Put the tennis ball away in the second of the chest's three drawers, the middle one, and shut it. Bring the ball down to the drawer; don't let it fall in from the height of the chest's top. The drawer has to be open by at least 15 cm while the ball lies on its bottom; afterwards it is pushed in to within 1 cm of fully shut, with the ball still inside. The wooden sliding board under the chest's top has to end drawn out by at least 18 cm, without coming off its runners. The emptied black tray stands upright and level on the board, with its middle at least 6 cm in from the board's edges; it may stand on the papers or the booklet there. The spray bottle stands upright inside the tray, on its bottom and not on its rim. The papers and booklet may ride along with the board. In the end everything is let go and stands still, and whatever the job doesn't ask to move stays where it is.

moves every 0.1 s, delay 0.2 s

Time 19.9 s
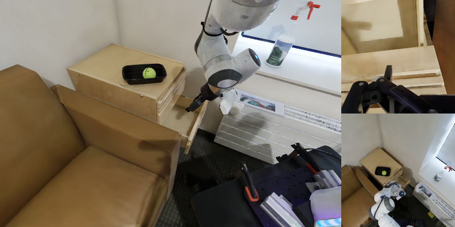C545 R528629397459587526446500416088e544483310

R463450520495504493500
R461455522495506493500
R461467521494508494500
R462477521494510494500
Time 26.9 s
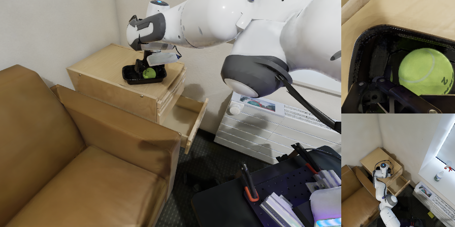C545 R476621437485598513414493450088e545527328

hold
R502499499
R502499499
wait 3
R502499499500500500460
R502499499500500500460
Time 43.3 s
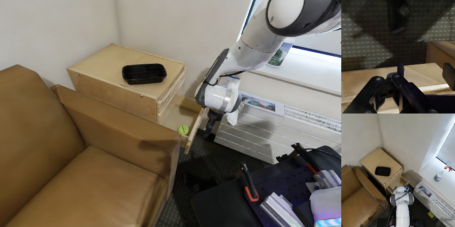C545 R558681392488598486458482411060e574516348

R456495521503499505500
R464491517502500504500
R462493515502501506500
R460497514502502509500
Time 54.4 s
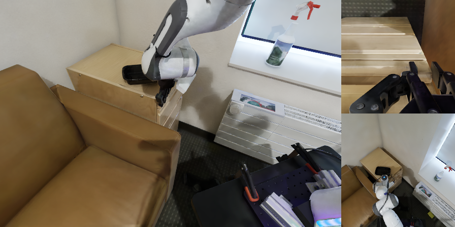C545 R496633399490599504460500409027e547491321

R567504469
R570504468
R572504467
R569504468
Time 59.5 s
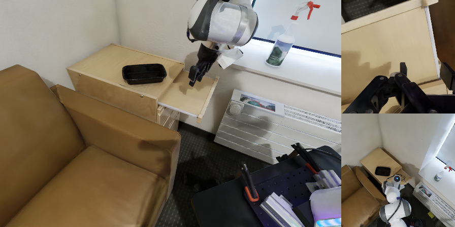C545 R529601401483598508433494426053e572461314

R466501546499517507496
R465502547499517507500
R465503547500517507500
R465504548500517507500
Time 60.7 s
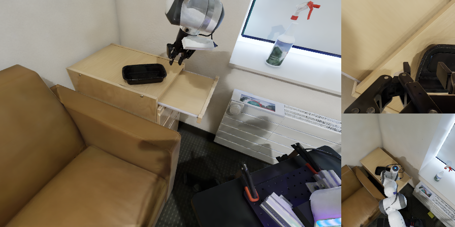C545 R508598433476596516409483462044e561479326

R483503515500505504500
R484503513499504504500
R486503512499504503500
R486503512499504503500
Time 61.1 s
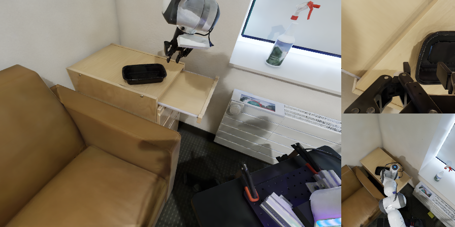C545 R505598438475595518407482468044e560483328

R487503512500504503500
R488504509500503503500
R489504506500502503500
R491504503
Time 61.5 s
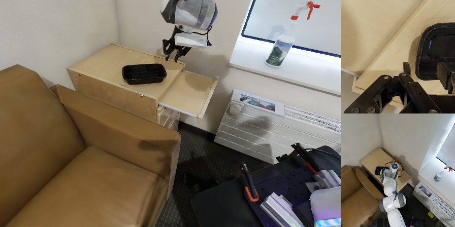C545 R503598441475595519406481471044e559485329

R491503502
R492503502
R492502502
R493503502
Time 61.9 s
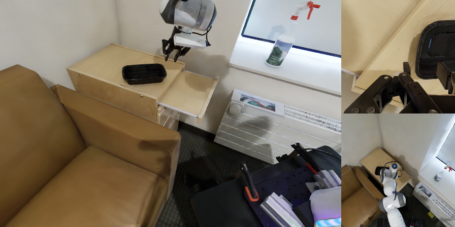C545 R503598441474595519406480472044e559486330

R496502501
R498501501
hold
hold
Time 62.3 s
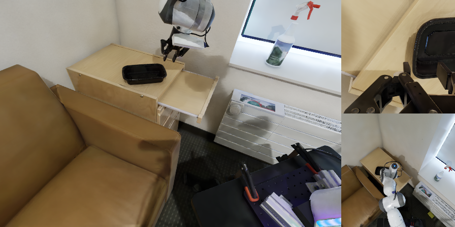C545 R501599442473594519406478473044e558488330

hold
hold
hold
hold
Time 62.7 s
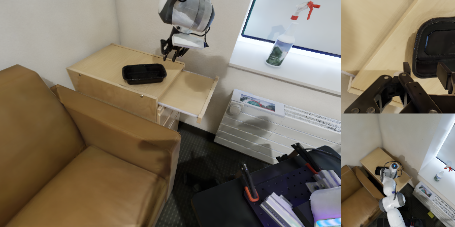C545 R501599442473594519406478473044e558488330

hold
R496514503
R492527507500499500500
R489538511
R489535512
R488533513
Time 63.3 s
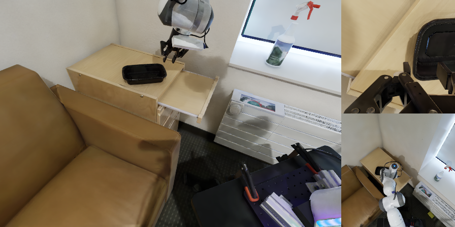C545 R500602442473595519406479472044e557490331

R489527513
R489522513
R490519512
R491516511
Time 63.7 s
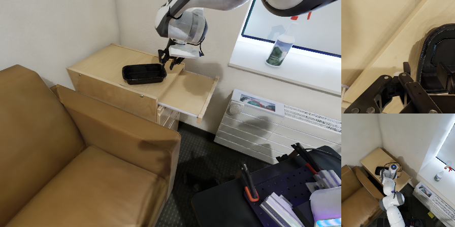C545 R498611443474595518407480470044e555499333

R492514510
R492512508
R493511508
R493510507
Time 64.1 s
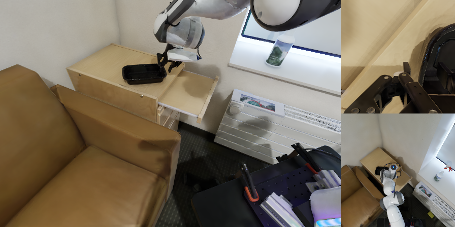C545 R497616445474595518407480470044e555504335

R493510507500502502500
R495507506500502502500
R496505505499502502500
R497502505499503502500
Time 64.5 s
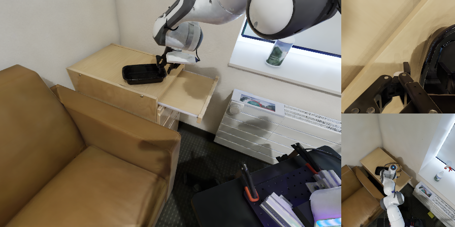C545 R496619446474595518407480469044e555508336

R497501504499503502500
R497500503499503502500
R498501502499503502500
R499501502
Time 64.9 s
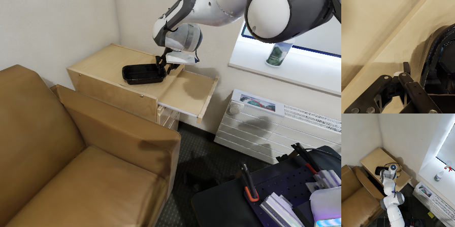C545 R495620447473595518407480469044e555509336

R500501502
hold
hold
hold
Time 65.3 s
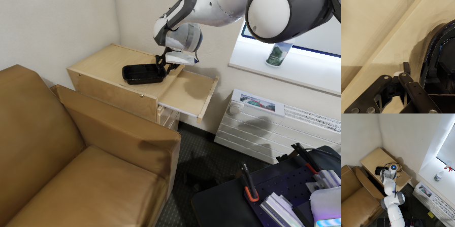C545 R495620447472594518407478472044e556510337

hold
hold
hold
hold
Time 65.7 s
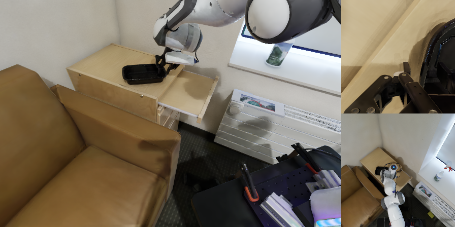C545 R494620447472594518407478472044e556510337

R500500500501499499460
R500500500501500500460
R500500500500500500460
R500500500500500500468
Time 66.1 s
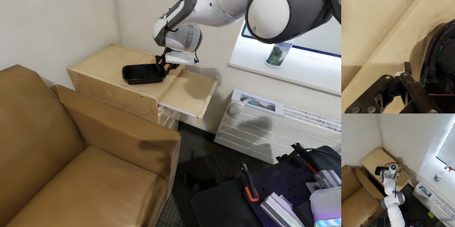C545 R495620447472594518407478471037e556510337

R500500500500500500477
R500500500500500500486
R501501499500500500489
R501501499500500500489
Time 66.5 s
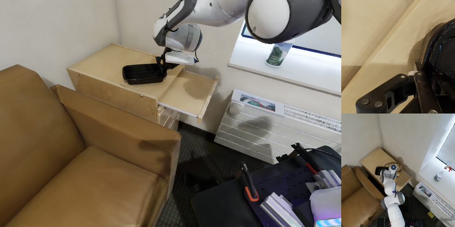C545 R494620447472594518407478471011e556510337

R501501499500500500490
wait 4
R501477499
R501453499
R501454498
R503462495
R505477492
R506489491
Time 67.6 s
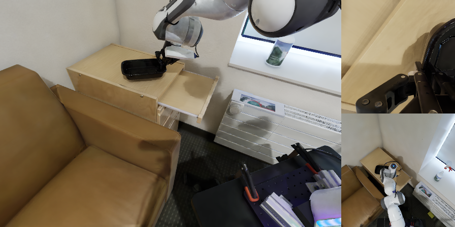C545 R493612449471594520407477471010e556507336

R506495492499500497490
R505495493
R504493494
R502492496
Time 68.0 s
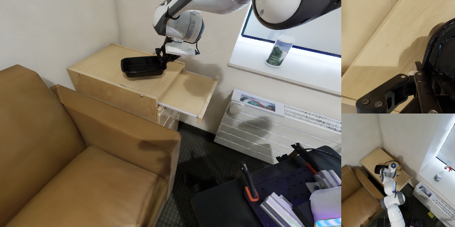C545 R494610448471594519407478471010e556503336

R502494498
R501497499
hold
R500502501
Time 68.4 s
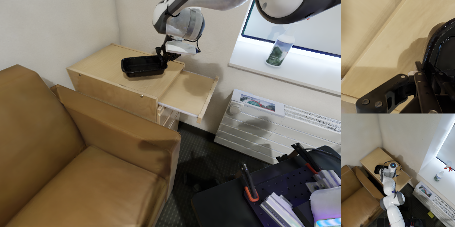C545 R494608447473594519407479471010e556501334

R499503501
R498502502
R498501502
R498501502
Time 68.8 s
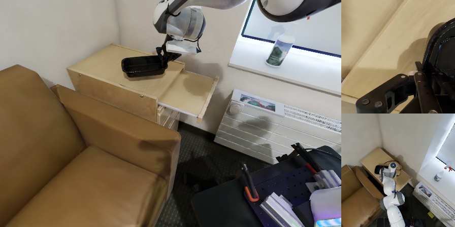C545 R495607447473594519407479471010e556500335

R498501502
R498501502
R498501502
R511502502500492501490
R523502501500485501490
R535502500500478501490
R542501498499475501490
R543497495498473502490
R541494492498472502490
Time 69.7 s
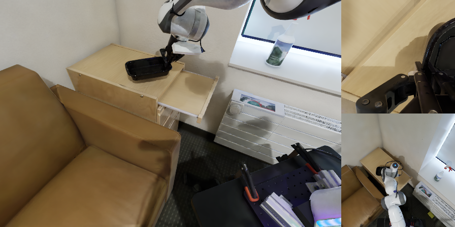C545 R501609448472595516411480460010e559500337

R539493490499472502490
R538493489499472502490
R537494488500472502490
R537495489500471502490
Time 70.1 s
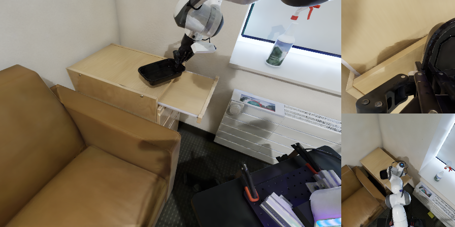C545 R515610449469595507423480439010e568498341

R538495489500471502490
R538495490499472502490
R534500492500474503490
R530504494500476503490
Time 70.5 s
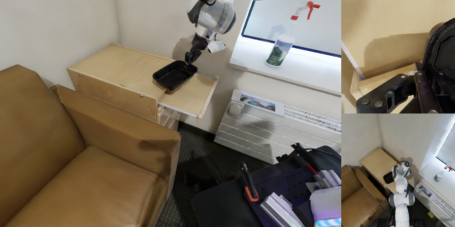C545 R527610447469595498442480421010e575496344

R520518496500481503490
R512531498500486503490
R503543501501491503490
R497550503501494503490
